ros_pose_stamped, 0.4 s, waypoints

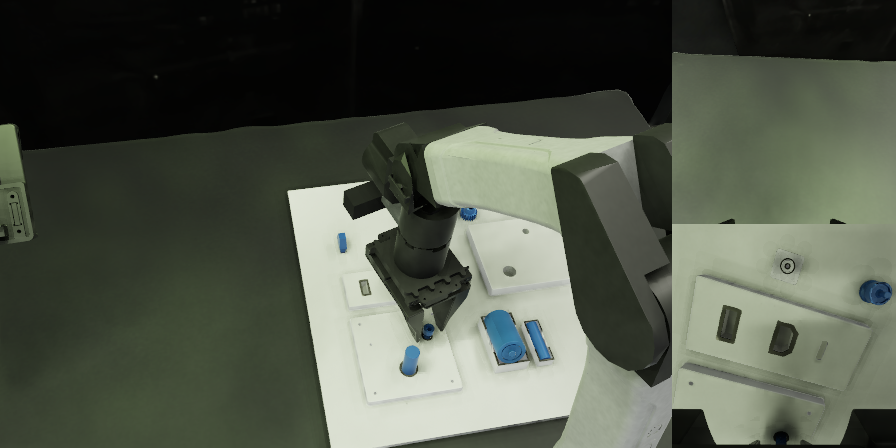R 251 -182 35, 3 1 -100, 26 -96 0, 31. L 332 253 215, 70 1 -72, 1 -100 0, 73. Camera -107 12 714, 61 -14 -78, -20 -98 2
right_pose: {position: {x: 0.2515, y: -0.1822, z: 0.0350}, orientation: {x: -0.991, y: -0.133, z: -0.014, w: 0.001}}
right_gripper: {position: 0.0306}
left_pose: {position: {x: 0.3319, y: 0.2531, z: 0.2151}, orientation: {x: -0.926, y: -0.006, z: -0.377, w: 0.004}}
left_gripper: {position: 0.0730}

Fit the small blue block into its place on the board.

right_pose: {position: {x: 0.2436, y: -0.1823, z: 0.0669}, orientation: {x: -0.993, y: -0.115, z: 0.003, w: 0.001}}
right_gripper: {position: 0.0298}
left_pose: {position: {x: 0.3318, y: 0.2531, z: 0.2148}, orientation: {x: -0.926, y: -0.006, z: -0.377, w: 0.004}}
